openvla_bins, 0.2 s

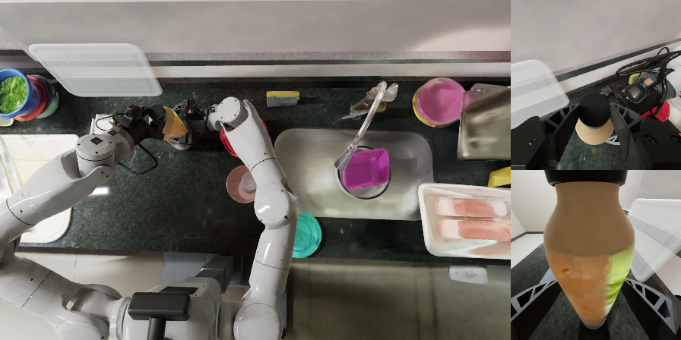R -278 -150 1032, -90 7 43, 1 -98 17, 83. L -294 -172 912, 31 -57 76, 91 41 -6, 49. Camera 1173, -1 -17 -98

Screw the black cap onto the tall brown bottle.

128 127 128 128 128 128 193 128 128 128 129 132 153 100
